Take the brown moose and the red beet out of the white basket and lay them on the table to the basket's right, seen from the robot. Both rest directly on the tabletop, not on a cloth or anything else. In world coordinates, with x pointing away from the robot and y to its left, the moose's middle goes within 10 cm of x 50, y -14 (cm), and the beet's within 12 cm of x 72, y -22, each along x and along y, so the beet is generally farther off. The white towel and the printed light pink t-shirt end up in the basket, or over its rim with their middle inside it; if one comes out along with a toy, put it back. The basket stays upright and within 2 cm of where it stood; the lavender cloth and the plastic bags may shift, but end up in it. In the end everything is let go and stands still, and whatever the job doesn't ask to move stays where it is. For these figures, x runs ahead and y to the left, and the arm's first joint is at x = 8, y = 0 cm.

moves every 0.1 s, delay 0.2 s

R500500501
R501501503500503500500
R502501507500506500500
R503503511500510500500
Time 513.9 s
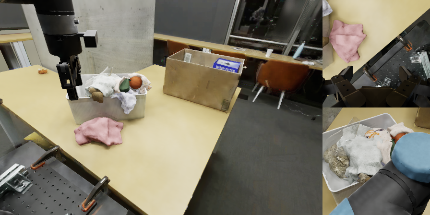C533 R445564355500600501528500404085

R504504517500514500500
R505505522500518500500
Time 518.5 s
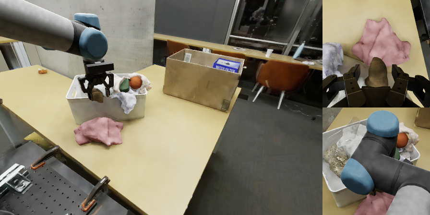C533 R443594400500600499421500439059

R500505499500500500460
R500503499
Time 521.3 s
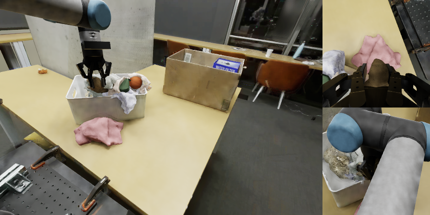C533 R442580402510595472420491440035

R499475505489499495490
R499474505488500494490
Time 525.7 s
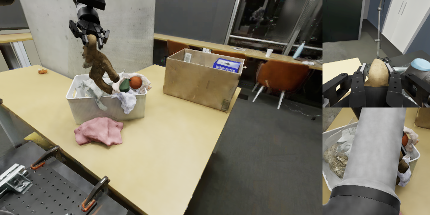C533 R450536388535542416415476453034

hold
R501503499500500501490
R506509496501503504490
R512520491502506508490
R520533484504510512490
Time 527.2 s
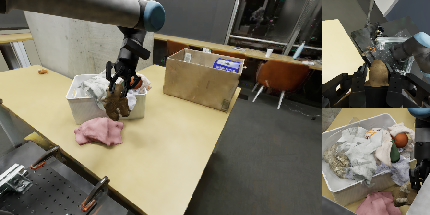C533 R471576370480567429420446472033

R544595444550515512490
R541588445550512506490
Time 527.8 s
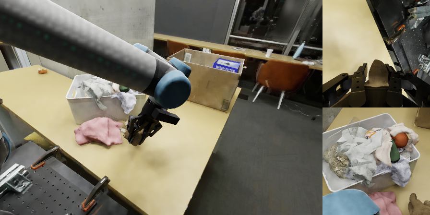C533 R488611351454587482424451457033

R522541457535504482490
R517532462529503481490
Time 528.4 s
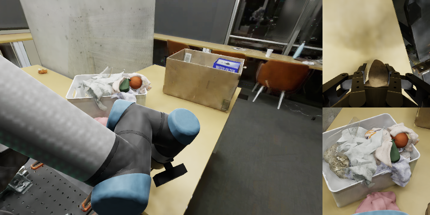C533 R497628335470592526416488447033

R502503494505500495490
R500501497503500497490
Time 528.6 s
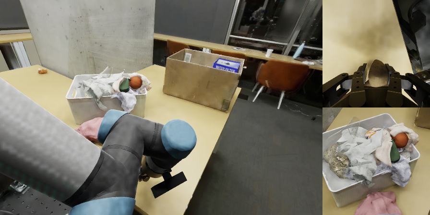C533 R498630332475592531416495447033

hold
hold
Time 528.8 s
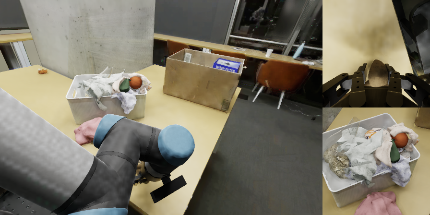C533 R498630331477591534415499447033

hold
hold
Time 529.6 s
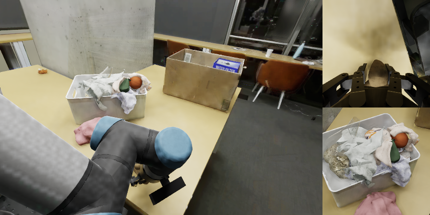C533 R498631331479591535415501447033

R500517501
R499513501499500501526
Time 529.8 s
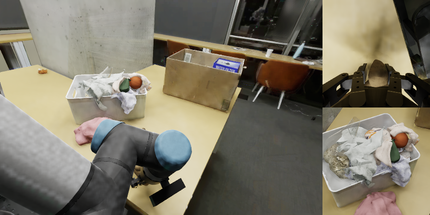C533 R498633331479591535415501447033

R499509501499500501526
R499506501499500501526
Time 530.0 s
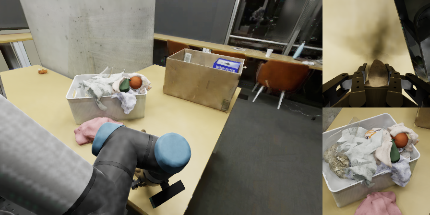C533 R498635331479591535415501447033

R499504500499500501526
R499503500499500501524
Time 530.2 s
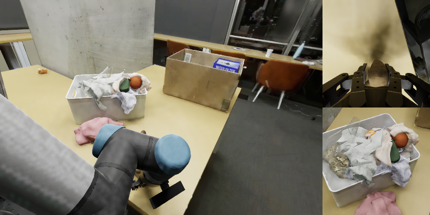C533 R498636331479591535415501447034

R499503500500500501509
hold
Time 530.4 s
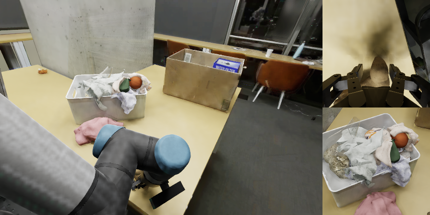C533 R498636331479591534415501447055

hold
hold
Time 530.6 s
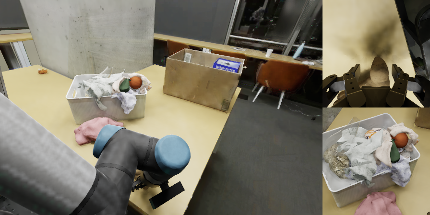C533 R498637331478591534415500447059

hold
hold
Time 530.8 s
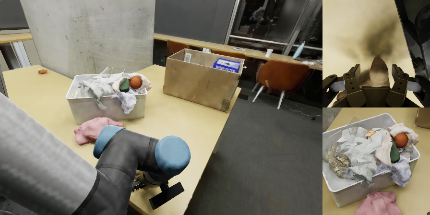C533 R498637331478591534415500447059

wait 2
R501493500
R501487499
R501481499
R501477498
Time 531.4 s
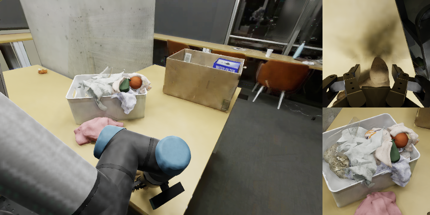C533 R498637331478591534415500447059

R501476498
R501475498
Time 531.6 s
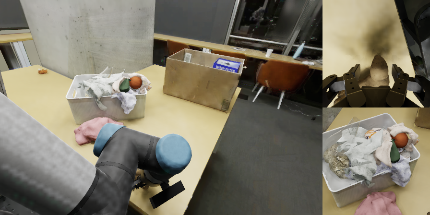C533 R498635331478591535415500447059

R502475498
R502475498
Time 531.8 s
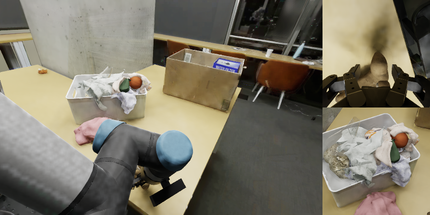C533 R498632331478591535415500447059

R502474498
R502475498
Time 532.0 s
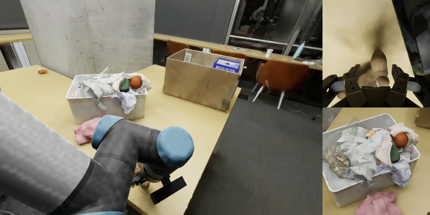C533 R498629331478591535415500447059

R501481498
R501487498
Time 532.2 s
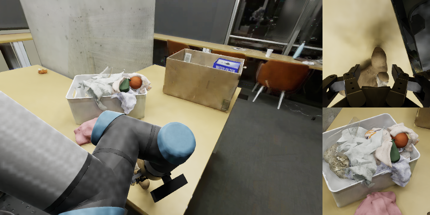C533 R499626331478591535415500447059

R500492498
R500496499
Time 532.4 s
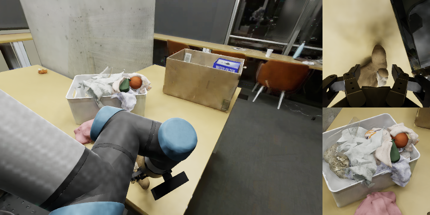C533 R499624331478591535415500447059

R500498499
hold
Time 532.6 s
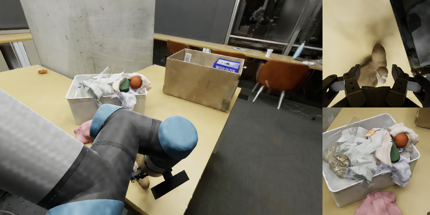C533 R499623331478591535415500447059

hold
hold
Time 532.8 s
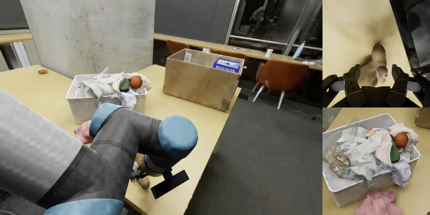C533 R499623331478591535415500447059

hold
R501500501
R503498506499501501500
R506494513498503502500
R509490522497505504500
R512487532495506506500
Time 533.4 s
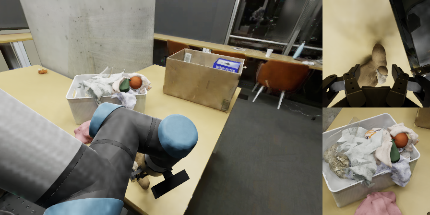C533 R499622331478591534415500447059

R514483542494508508500
R515479553493510509500
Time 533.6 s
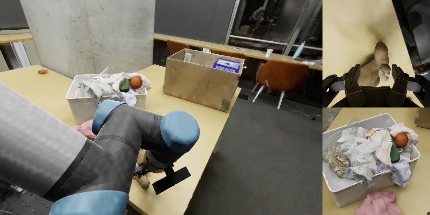C533 R500621333478592534414498449059

R514475563492511510500
R512472573491513510500
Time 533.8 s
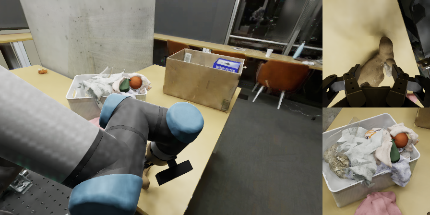C533 R502619337477592532413495451059

R508470583489514511500
R503468591488515511500
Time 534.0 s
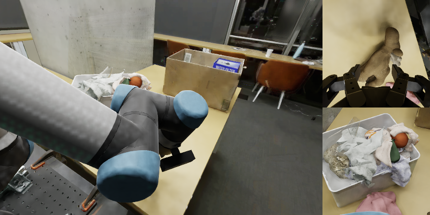C533 R504616344475592531411490456059

R497466598487516511500
R490464604486516510500
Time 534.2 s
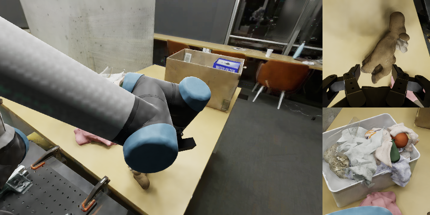C533 R505612353472592528409484462059

R482464607485516510500
R474464609485517509500
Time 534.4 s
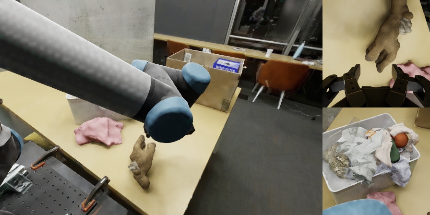C533 R506608365470592525407479469059

R466464609485517508500
R458465606485516507500
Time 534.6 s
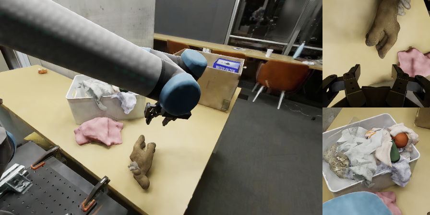C533 R504603377468592522407473477059

R452467602485516507500
R448469596486515506500
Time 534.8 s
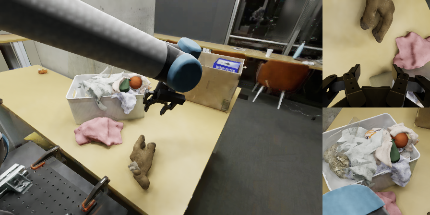C533 R501598390467592518406469485059

R445471588486514505500
R445474579487512504500
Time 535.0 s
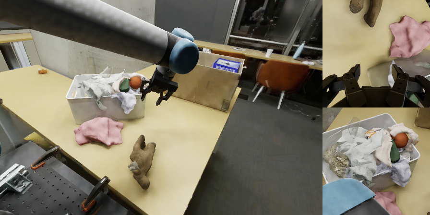C533 R496594402465593515406466493059

R447478569489511503500
R452482557490509502500
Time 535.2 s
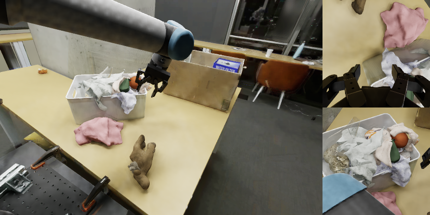C533 R489590413464593512407464501059

R460486545492507502500
R470491533494505501500
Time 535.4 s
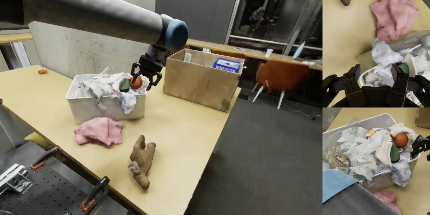C533 R483587422464593509407463507059

R480496521496503501500
R488499513498502501500
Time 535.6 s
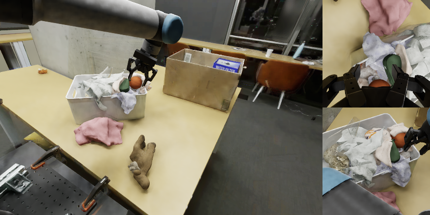C533 R478584427464593507408463512059

R493501507
R496503504
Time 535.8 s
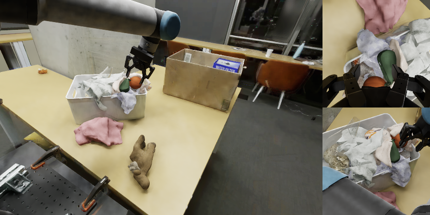C533 R475583430463593506408463514059

R497503502
R497503502
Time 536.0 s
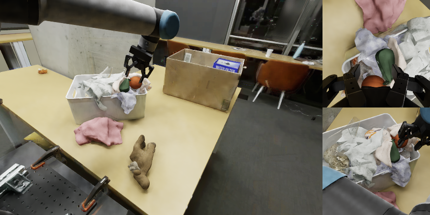C533 R475583431463593506408463515059

R497503502
R498503501
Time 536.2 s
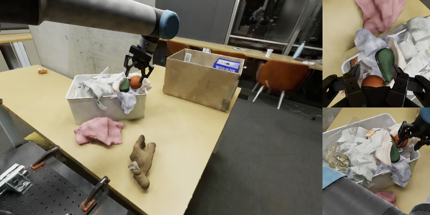C533 R475583431463593506408463515059

R499502501
hold
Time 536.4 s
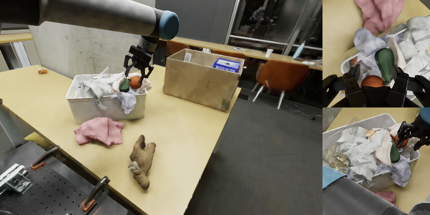C533 R474583431463593506408463515059

hold
hold
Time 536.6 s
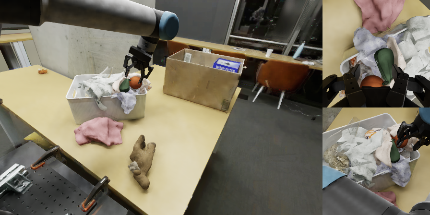C533 R474584432463593506409462515059

hold
hold
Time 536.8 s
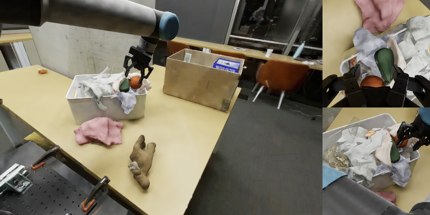C533 R474584432463593506409462515059

R499505499500500499500
R497511499500500498500
R496516499
R495518499499500497500
R492518499499501496500
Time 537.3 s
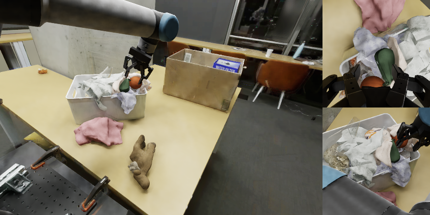C533 R474585432463593506408462515059

R490518499499501495500
R487517500499501494500
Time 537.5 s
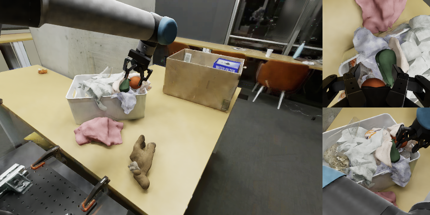C533 R473588432464593506408463515059

R484514501499500492500
R481511502499500491500
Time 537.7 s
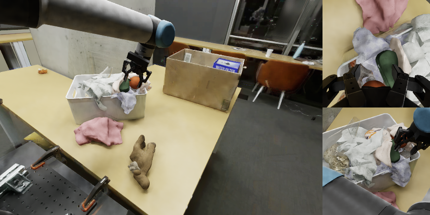C533 R472590431465594505408465516059

R482507502499500492500
R481506502499500491500
